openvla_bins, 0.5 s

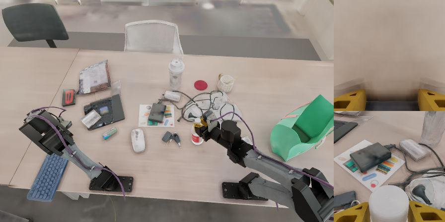R 149 57 848, -62 -42 66, 76 -55 36, 27. L -548 167 958, 1 56 83, 99 8 -7, 42. Camera 912, 0 -53 -85

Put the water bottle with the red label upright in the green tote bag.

128 128 127 128 128 128 12 126 134 119 129 128 129 115
